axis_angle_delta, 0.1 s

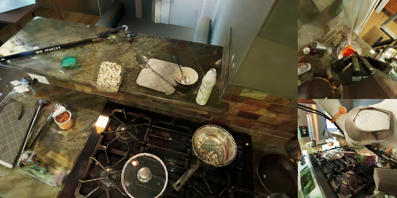R 324 -516 104, -30 -29 -91, -72 69 1, 6. Camera 219 2 896, 57 17 -80, 30 -95 1

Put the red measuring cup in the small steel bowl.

position: -0.3 -0.5 -5.1; rotation: -0.52 -0.69 0.50 0.8; gripper: 0.0
